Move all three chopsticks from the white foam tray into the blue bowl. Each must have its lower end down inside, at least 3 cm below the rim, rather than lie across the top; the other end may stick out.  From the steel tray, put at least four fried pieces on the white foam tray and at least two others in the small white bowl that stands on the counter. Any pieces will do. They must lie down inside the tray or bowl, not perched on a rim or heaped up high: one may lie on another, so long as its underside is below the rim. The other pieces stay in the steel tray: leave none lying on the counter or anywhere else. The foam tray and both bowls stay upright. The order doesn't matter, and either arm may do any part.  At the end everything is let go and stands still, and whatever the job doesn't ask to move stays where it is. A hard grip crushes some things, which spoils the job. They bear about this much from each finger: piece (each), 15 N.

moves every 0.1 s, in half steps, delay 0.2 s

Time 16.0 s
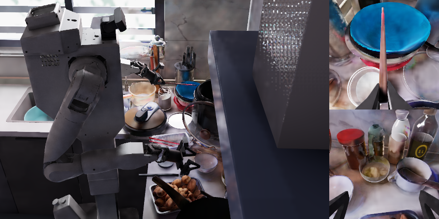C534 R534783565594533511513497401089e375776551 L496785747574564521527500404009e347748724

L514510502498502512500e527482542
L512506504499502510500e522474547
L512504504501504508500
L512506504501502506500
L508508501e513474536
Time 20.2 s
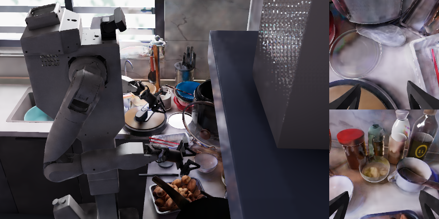C534 R534783565594533511513497401089e375776551 L495797686568573506506502400057e357756722

L506508454503506504500
L502516426499508508500
L503508448497504506500
L505508450497502504500e524522483
L504514442499504506500e531524482
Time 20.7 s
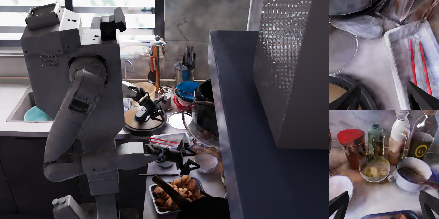C534 R534783565594533511513497401089e375776551 L494800671564577500499501400057e362761720

L500520423497510510500
L504508452497504504500
L512518459496502501500
L512532455497502504500
L512536455499502506500
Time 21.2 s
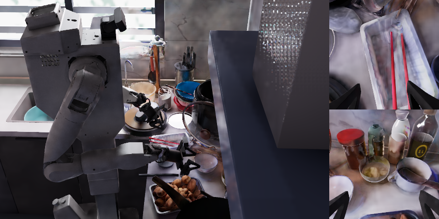C534 R534783565594533511513497401089e375776551 L493805659559581498495501400057e368766715

L514524459497502504500e527520479
L511512475e521510495
L515510490
L513514496
L511518495
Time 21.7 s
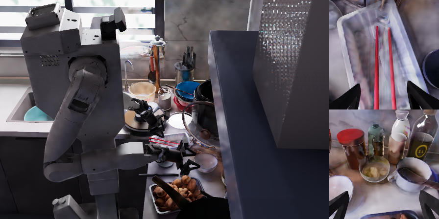C534 R534783565594533511513497401089e375776551 L494812651556583496493501400057e372770711

L511512491
L509510491
L509506493
L509508493e513500508
L509508491e515500508
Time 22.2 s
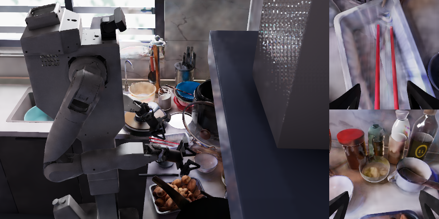C534 R534783565594533511513497401089e375776551 L496817652556583497493501400057e373770711

L509506495
L506502503
L504498501
L504496501
L504496499
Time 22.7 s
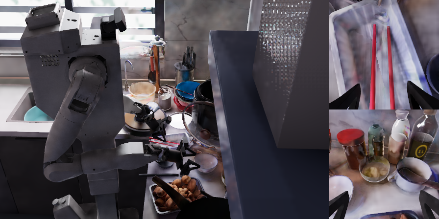C534 R534783565594533511513497401089e375776551 L496819650556583496493500400057e375771712

L504496499
L504498499
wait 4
L500506500
L502512500
L502512500
L504510499
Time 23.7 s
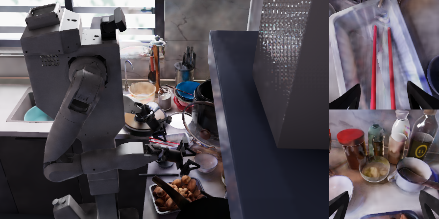C534 R534783565594533511513497401089e375776551 L497819650556583496493500400057e376771712

L504512497
L504514497
L504512497
L504512497
L505512495
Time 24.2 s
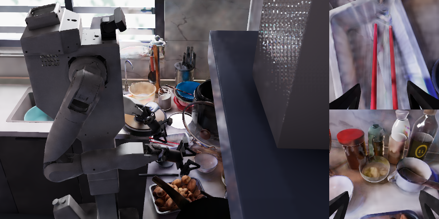C534 R534783565594533511513497401089e375776551 L498822651556583497493500400057e377771712

L504514497
L505512495
L505512495
L505512495
L505514495
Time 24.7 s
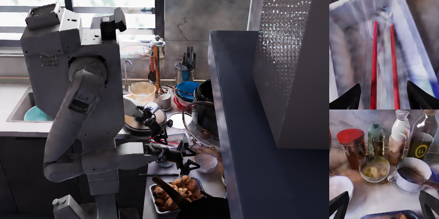C534 R534783565594533511513497401089e375776551 L499825651556583497493501400057e378771712

L505512495
L505512495
L505512493
L503510492
L503502492498500500494
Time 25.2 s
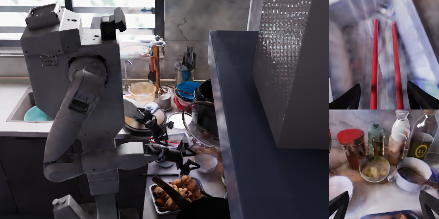C534 R534783565594533511513497401089e375776551 L500829652556583497493501400057e379771712

L503498490498500500494
L503498490498500500489
L501498490498500500489e506500503
L501498490498500500489e504500503
L501498494498500500489
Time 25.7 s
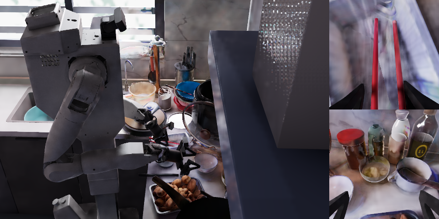C534 R534783565594533511513497401089e375776551 L500830652556583497493501400045e379772712

L500500500500500500489
L498500500500500500489
L498500500500500500489
L500500500500500500489
L500500502500500500489
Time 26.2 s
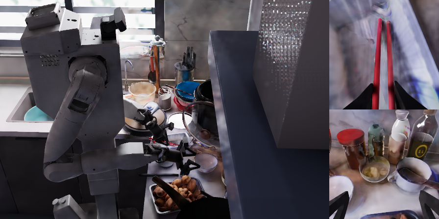C534 R534783565594533511513497401089e375776551 L500830650556583496492501400023e380772712

L500500500500500500491
L500500500500500500492
L500500500500500500493
L500500502500500500495
L500500502500500500504
